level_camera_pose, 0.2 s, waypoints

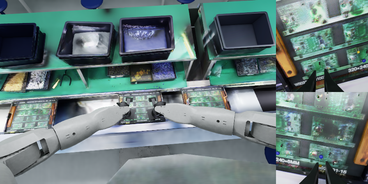R 100 909 206, -9 99 7, 97 7 23, 11. L -65 906 204, 9 99 7, 98 -8 -17, 12. Base. Head -6 68. Camera 944, 0 92 38, 100 0 0
R525727301491599507597507523011 L484727301509599507598492483012 B500500500 E500500

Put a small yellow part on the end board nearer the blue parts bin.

R525727302491599508597507523000 L484726301510599506598492483012
